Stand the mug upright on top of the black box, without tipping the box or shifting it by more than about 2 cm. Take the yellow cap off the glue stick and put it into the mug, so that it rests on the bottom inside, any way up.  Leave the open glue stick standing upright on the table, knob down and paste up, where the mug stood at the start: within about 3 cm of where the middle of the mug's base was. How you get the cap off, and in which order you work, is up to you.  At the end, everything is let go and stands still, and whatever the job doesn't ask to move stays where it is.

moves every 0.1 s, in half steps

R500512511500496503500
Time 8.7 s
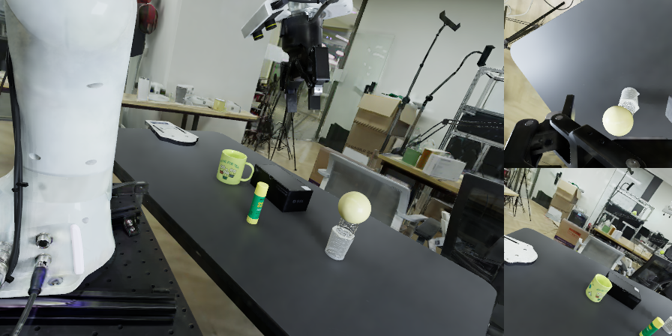C519 R532519390528594480475527593085e422421335

R498524521503490506500
R497546541504482510500
R497564558507476516500
R497554547505480514500
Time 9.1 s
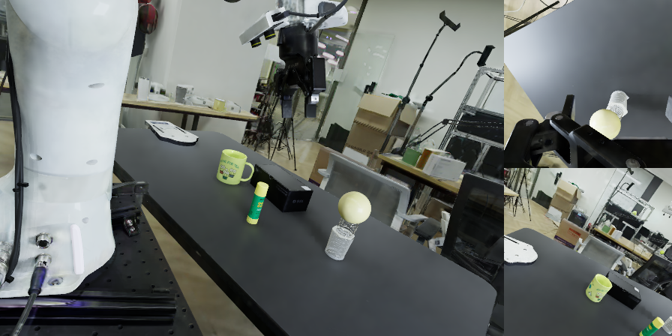C519 R531524395526595483468525591085e426420336

R497560552507478516500
R499562558508476517500
R499564564509474519500
R499570569508472520500
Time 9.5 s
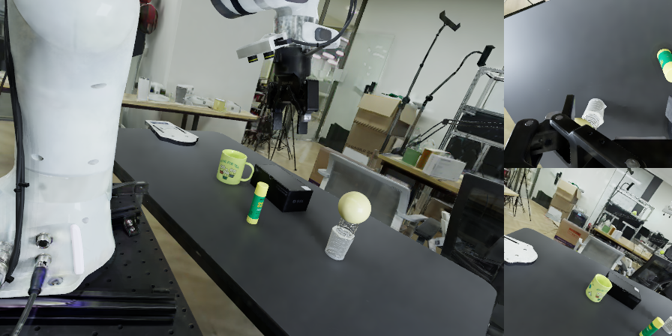C519 R530534402521597488457521588085e435417340

R499572572508470520500
R500572574508470520500
R502574575509470522500
R503574574509470522500
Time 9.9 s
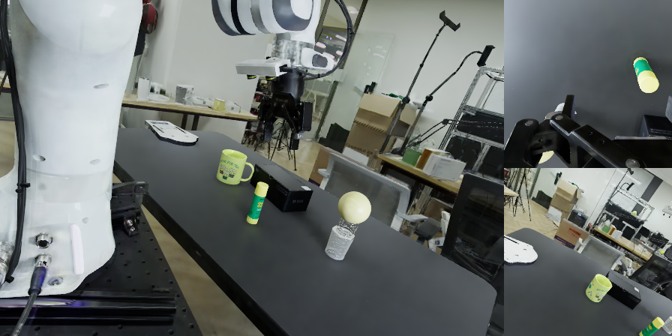C519 R529544411514599493443514581085e447416346

R505570569508472520500
R507552554507480516500
R505546547507482513500
R504536543505484512500
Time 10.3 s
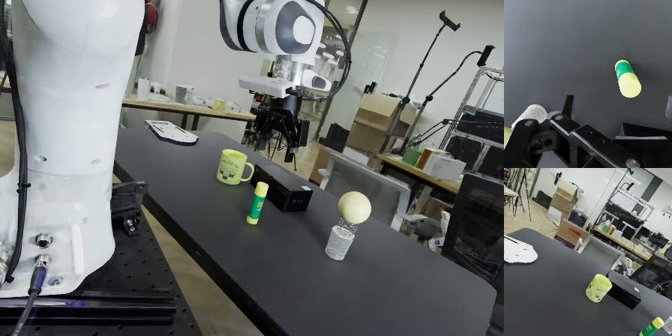C519 R529552418507600496434507575085e458417352

R504532540507486510500
R503528535505488509500
R505524531505488506500
R505520526505490506500
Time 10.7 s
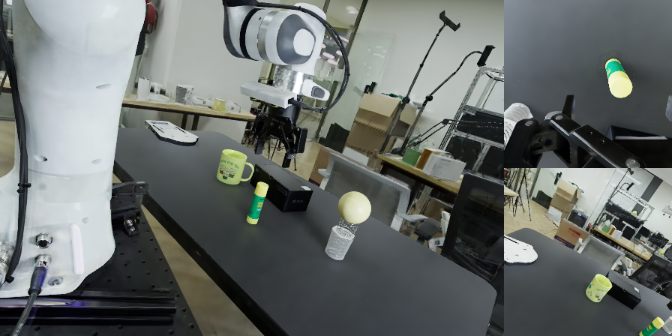C519 R528557422503600498430504571085e464418356

R503518524505490506500
R504516521504492504500
R504514521504492504500
R504514521504492504500
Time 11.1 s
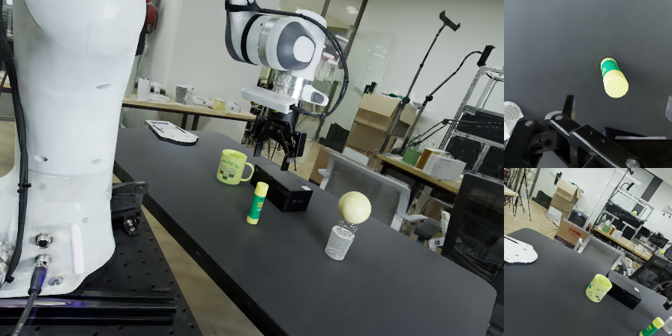C519 R528559424501600498428502569085e467419358

R505508517504494504500
R504504513
R504502510
R504500507
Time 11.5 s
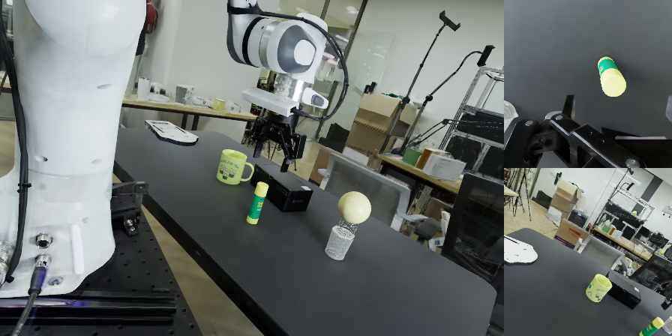C519 R528560425500600499427501568085e468420359

R504498507
R503498506
R503498506
hold
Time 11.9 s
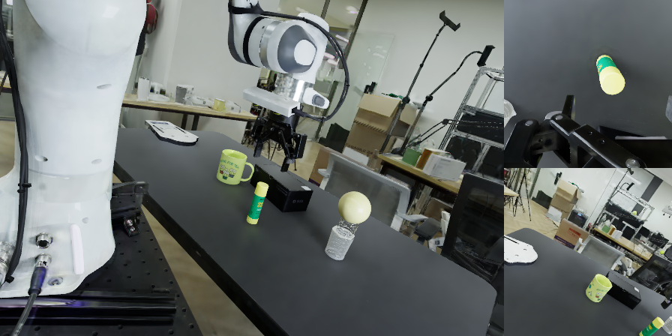C519 R529560426500600500426500567085e468420359

hold
hold
hold
hold
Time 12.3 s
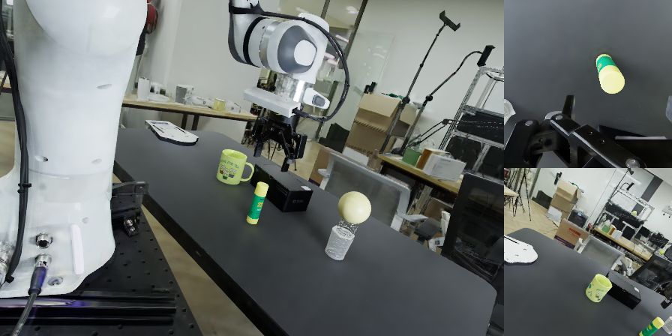C519 R529560426500600500426500567085e469420359

R500514500500500500489
R500526500500500500489
R500542500500500500476
R500550500499500499485
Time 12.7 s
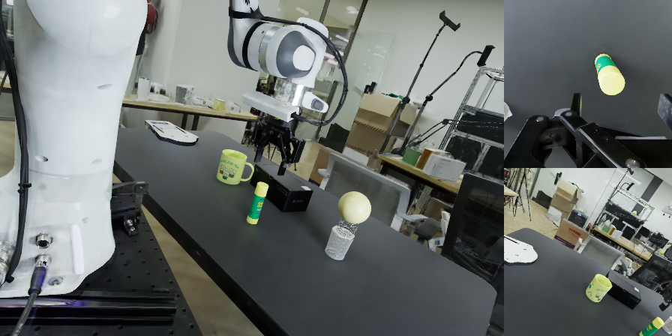C519 R529563427499600501426499567069e471421360

R500550497499500499486
R502536496497500497495
R502530496497500497491
R502522496497502497491
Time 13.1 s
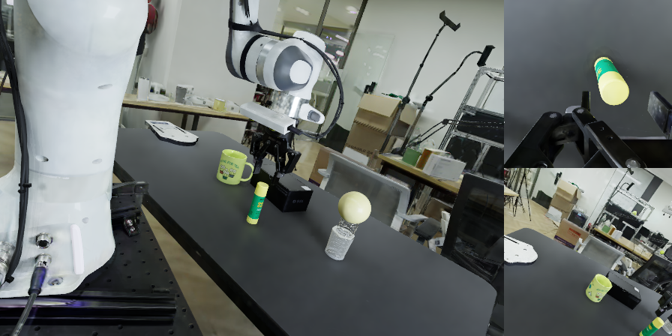C519 R529569427498600501426498567053e475423363

R502520496497502497493
R502520496
R503520497
R503522497
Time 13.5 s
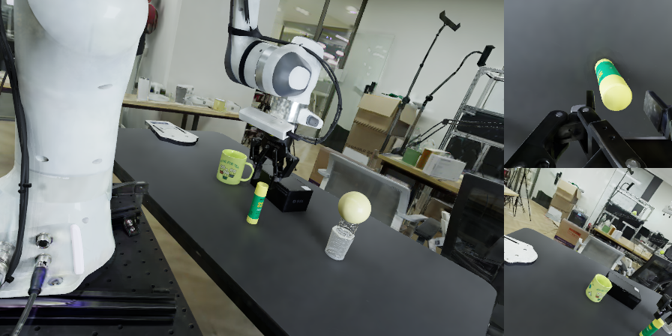C519 R529572427498600501425498566050e477424364

R503520497
R501514499
R501506499
hold
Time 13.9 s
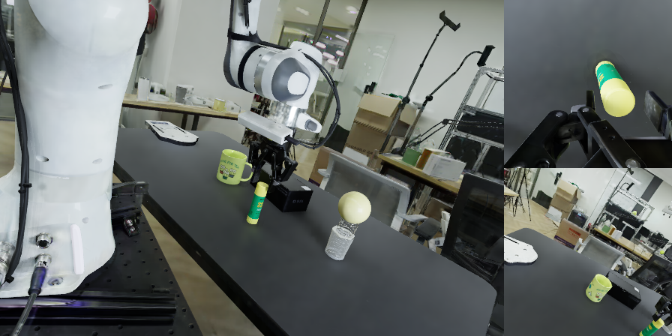C519 R529574427498600501425498566050e478424365

hold
R504498499496504496500
R501500499
R501500499499502499460
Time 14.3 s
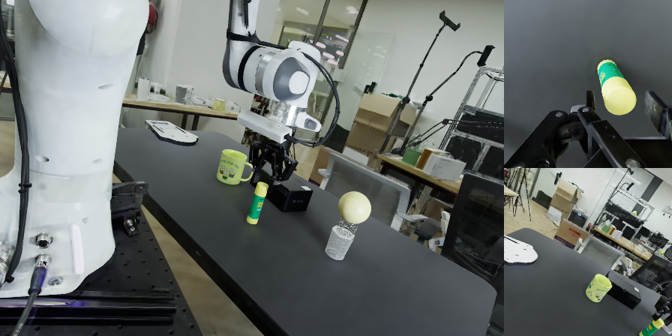C519 R529574427500600500426500567049e478424365

R499500499500502500460
R500500497500500500460
R500500497500500500461
R500500497500500500470
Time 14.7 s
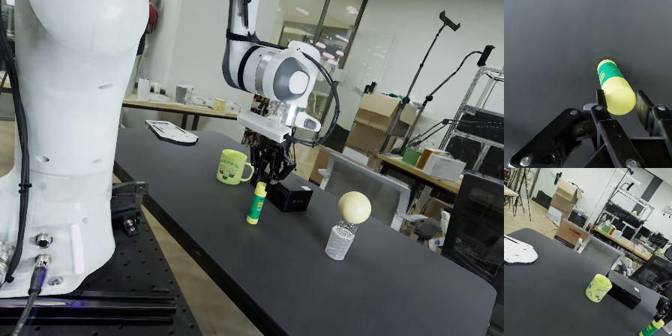C519 R529574427500600500426500568030e478424365

R500500497500500500470
R500500497500500500470
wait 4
R499492496
R496484493
R495474491
R493466490
R490460490
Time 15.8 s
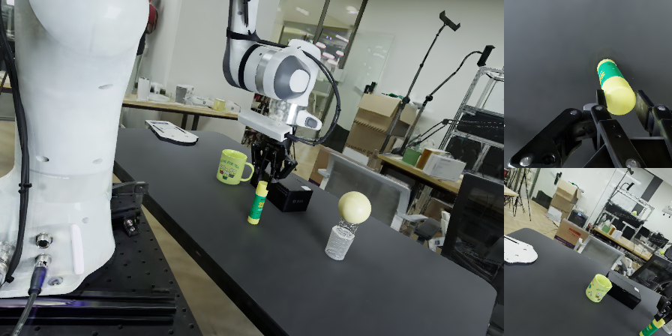C519 R530573427501600501426500568030e477424364

R486456488
R483454488
R482452489
R480442494
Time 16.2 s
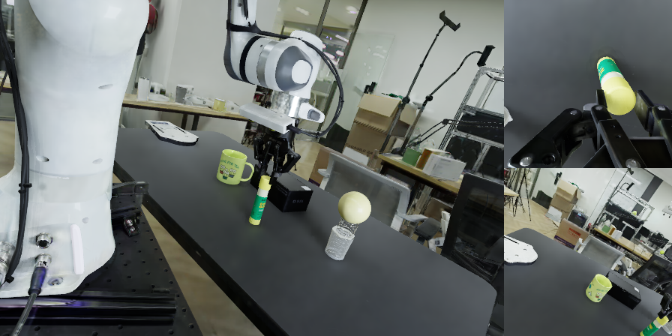C519 R530568426502600500427501568030e474422362

R479434498
R471444524500492506490
R463458551500486506490
R456476576500482506490
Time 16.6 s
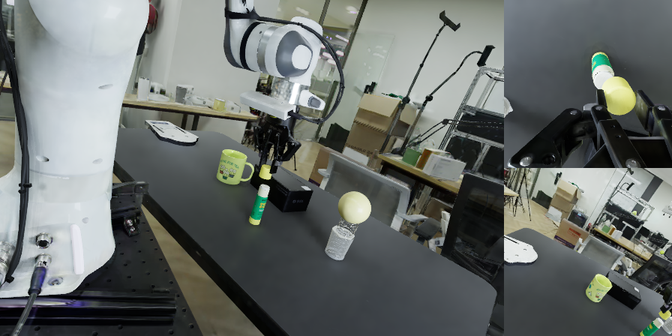C519 R528562430502600500425502567030e470421361

R456490593500480506490
R457500600500480506490
R468506577497486506490
R470510577497488506490
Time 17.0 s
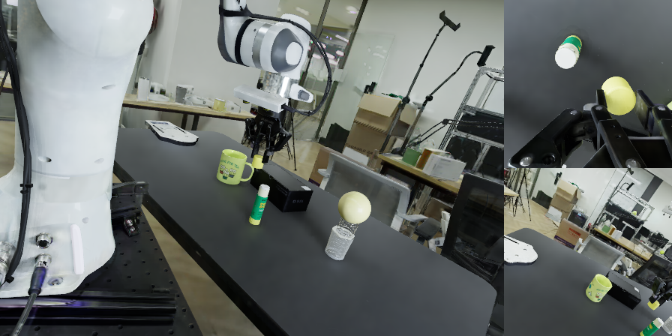C519 R523561442502600502420501560030e471422364

R472510581496488504490
R468510595496486504490
R472508581496488504490
R469508584497488506490
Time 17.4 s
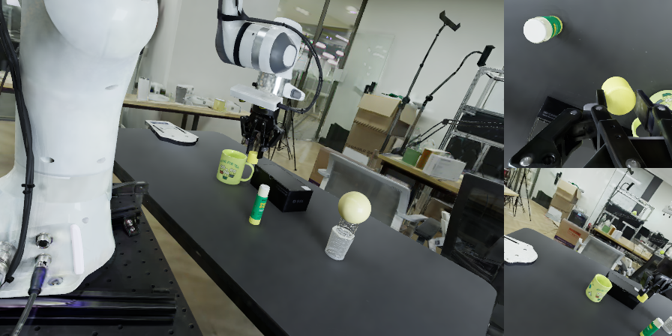C519 R520562453502600501416501555030e474425369

R469508587497486506490
R467508597496484504490
R470508580496488504490
R469510584496488504490
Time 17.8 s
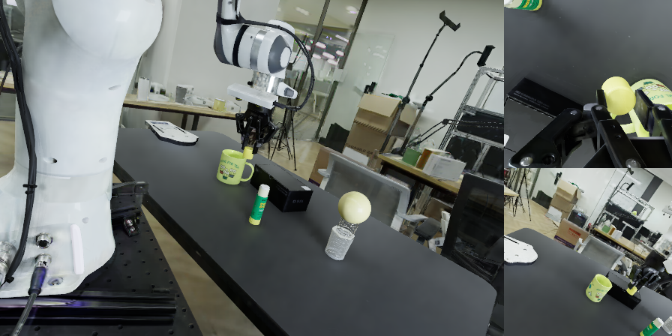C519 R516563464502600502413501549030e477428375

R469510587496488504490
R467510594496486504490
R469508581496488504490
R472508575496490504490
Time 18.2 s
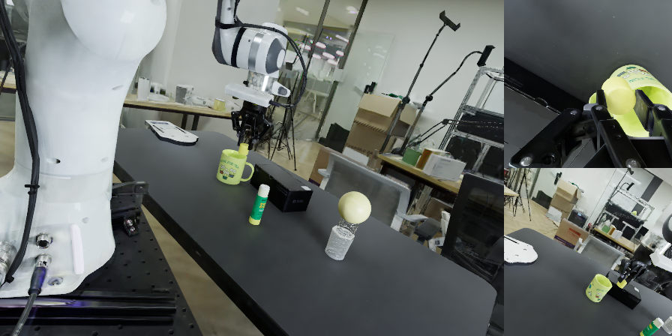C519 R513564475501600501410501543030e480432380

R475508564496490504490
R478506559497492503490
R478504550497492503490
R480504543497494503490
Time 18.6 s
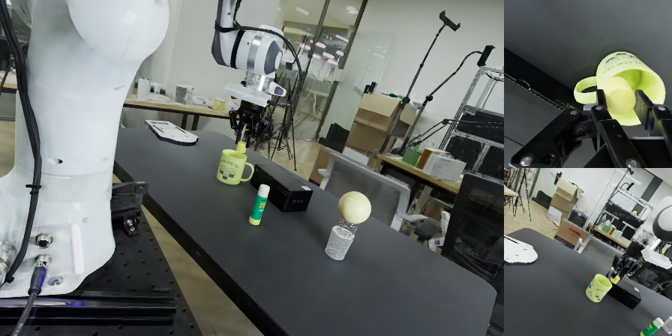C519 R511565482501600502408500539030e481436385

R479502536496494504490
R481502532496496504490
R481502529496496504490
R482502528494496503490
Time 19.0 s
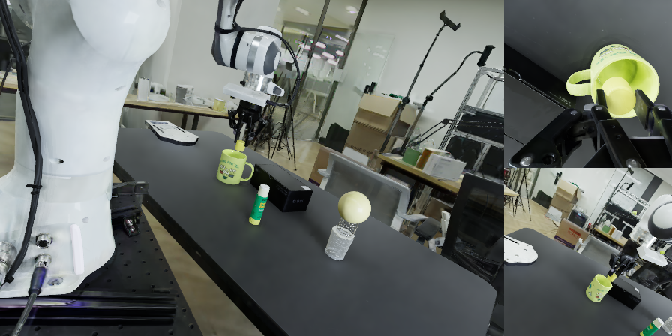C519 R510565486501600502407500538030e482438387

R481502526496496501490
R482500522496496501490
R482500516
R485500511
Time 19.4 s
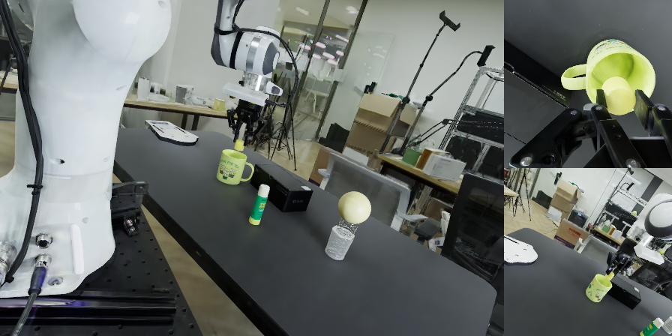C519 R509566488501600502407501536030e482439388

R487498507
R488498505
R487498504
R488498505
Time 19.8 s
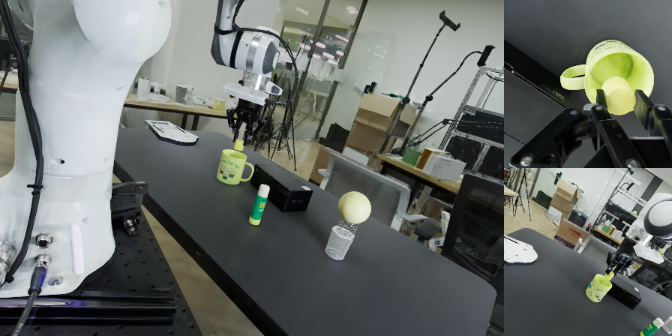C519 R509565488501600500407501536030e482439389

R488500505
R494500503
hold
hold
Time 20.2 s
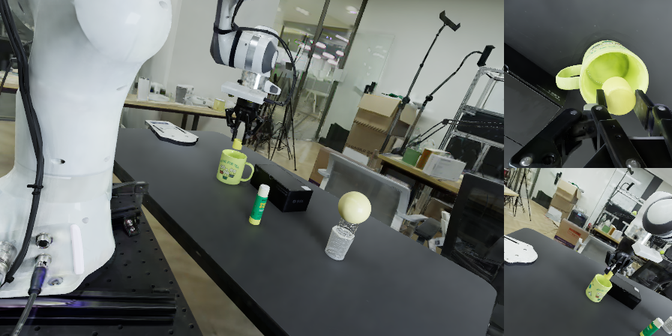C519 R508565489500600500407501536030e482440389

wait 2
R500520500
R499542501
R500564503
R503574506
R504572510
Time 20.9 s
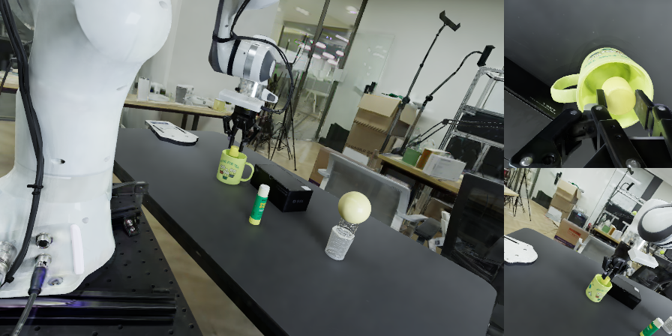C519 R507573488499600498407500536030e484443391

R508550512
R508540512
R508530512506500497490
R508528512506500497490
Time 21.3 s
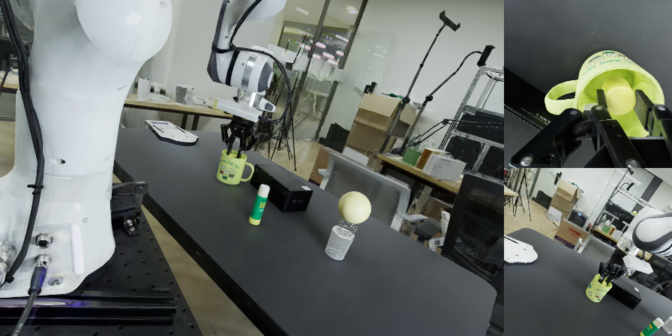C519 R506579488498600498407499536030e486446394

R508528512504500496490
R508526509504500496490
R507526510504500496490
R507524510504498496490
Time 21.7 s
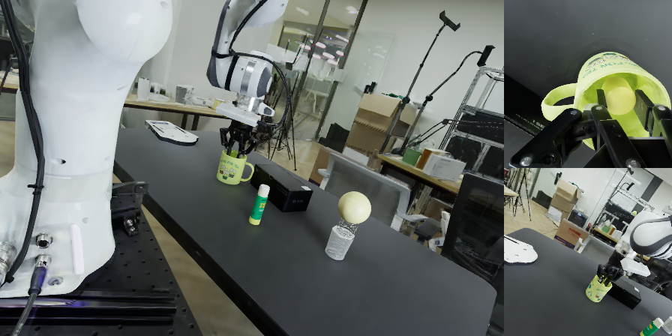C519 R506583488498600498407499536030e487448395

R508524509504498496490
R508518509506498495490
R508512509506500495490
R508508509504500496490
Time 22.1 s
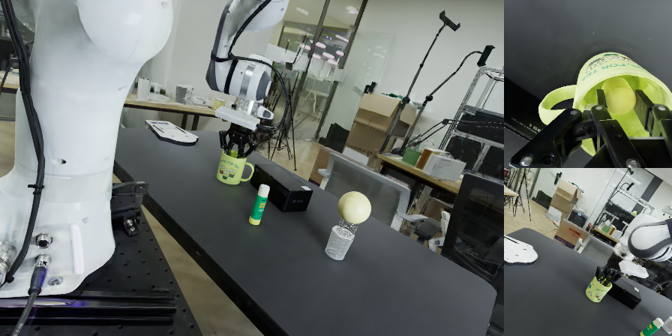C519 R506585488498600498407499536030e487450396

R508504509504500496490
R508502509504500496490
R508502506504500496490
R507502504
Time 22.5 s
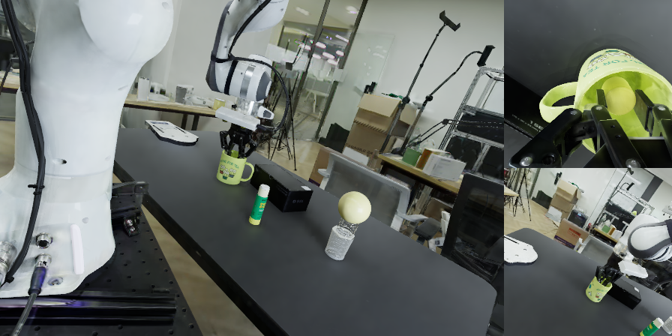C519 R507585489499600499407499536030e487450396

R503502503
R500502500
hold
R499500496
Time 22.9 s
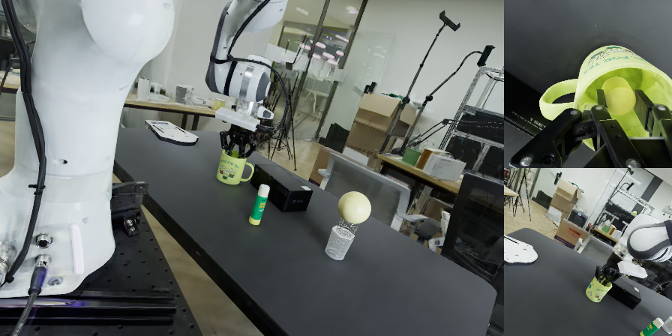C519 R507586490500600500407500536030e487450397

R499500496
R499500496
R499500496
R499500496
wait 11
R501496499500500500514
R500498497500500500506
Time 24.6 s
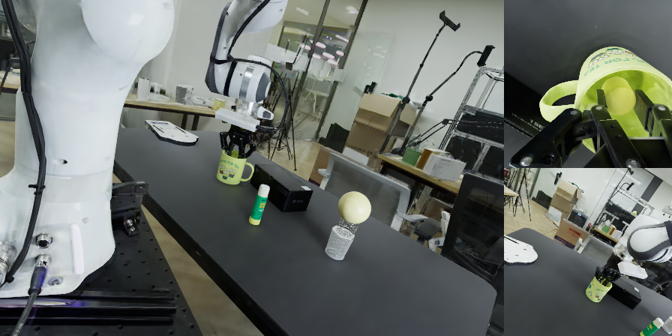C519 R508586489500600500407500536032e487450397

R499498499500500500506
hold
hold
hold
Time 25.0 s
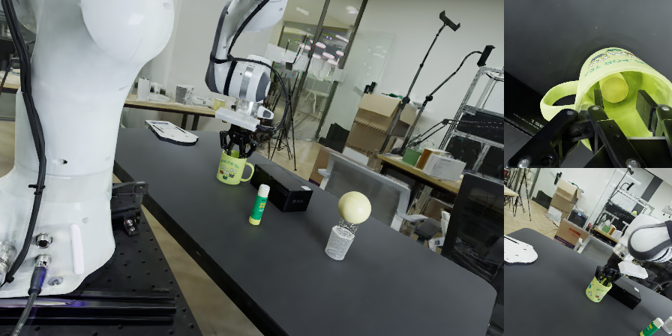C519 R508585489500600500407500536035e486449396

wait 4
R500482500
R499464499
R497436497
R495416491
R472418496
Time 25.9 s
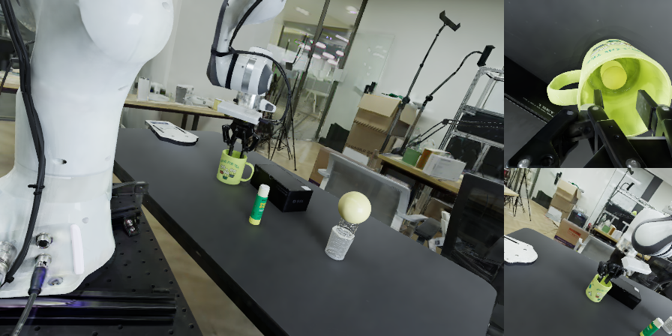C519 R509578490502600502407501536035e485446394

R449430504496500504500
R435470509494500505500
R433504510494500505500
R446526509494502505500
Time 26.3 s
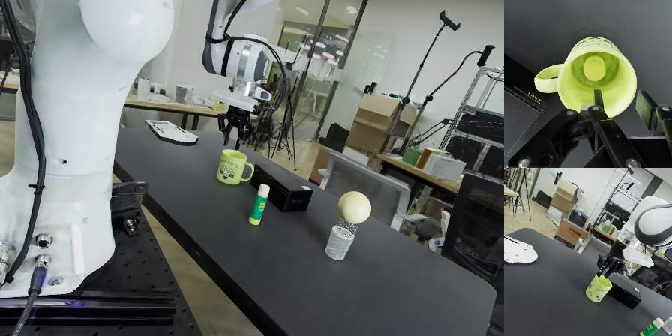C519 R502572492502600502406501535035e482443393

R463538504494502505500
R480540505496502504500
R491540505
R497536508
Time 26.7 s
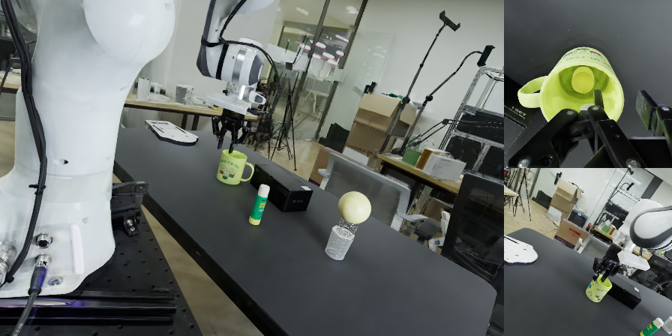C519 R498576491500600500407501536035e482444394

R500532511
R500530514
R501530516
R501530516
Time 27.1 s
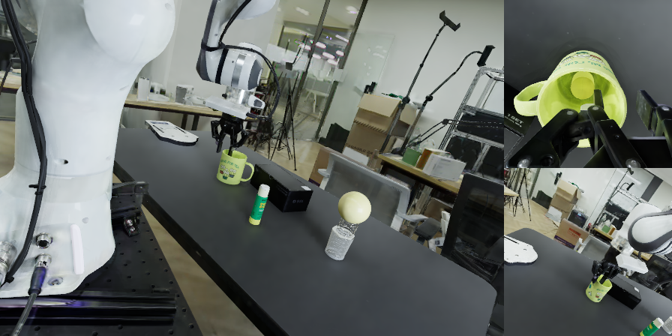C519 R498579491500600500407500536035e483446395

R501524516
R501518518
R501514518
R501512518
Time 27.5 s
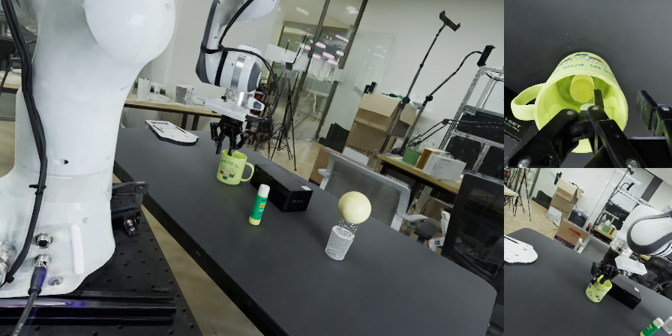C519 R498581491500600500407500536035e483446396

R502510517
R502510517
R502510517
R501510513
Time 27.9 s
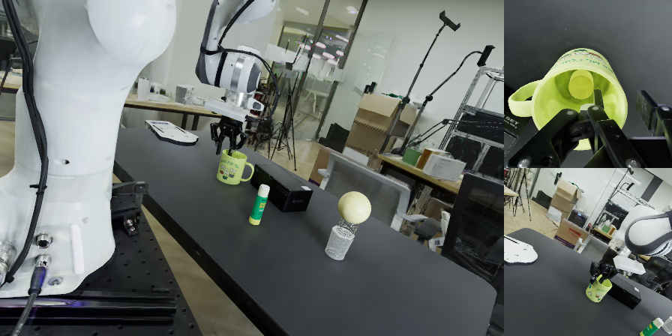C519 R498582492500600500407500536035e483447397

R501506507
hold
hold
R500496497
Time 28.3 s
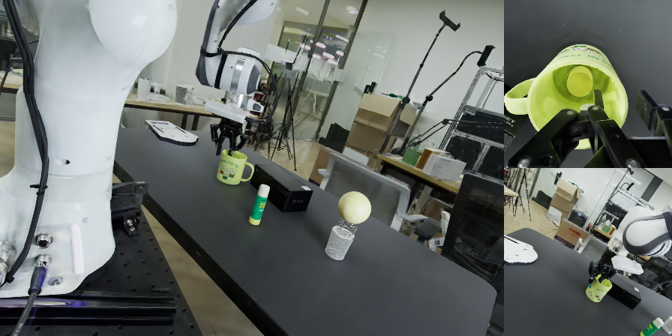C519 R499583493500600500407500536035e483449398

R499496496
R499496496
R499496496
R499496496
R499496496
R499498496
R499498496
R499498496
R499498496
R499496496
R499496496
R499496496
R497496497
R499498499
hold
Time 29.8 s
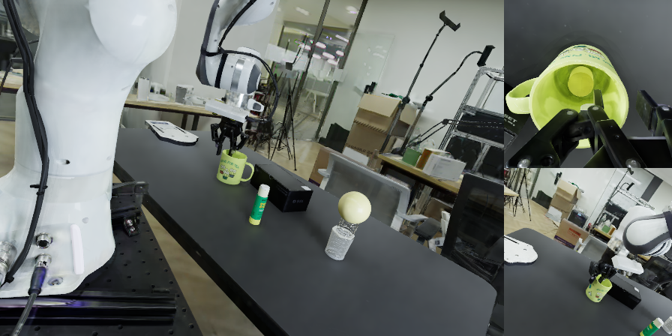C519 R499582493500600500407501536035e483448398

hold
hold
R497500497501500501464
R497500497501500501464
R497500497501500501466
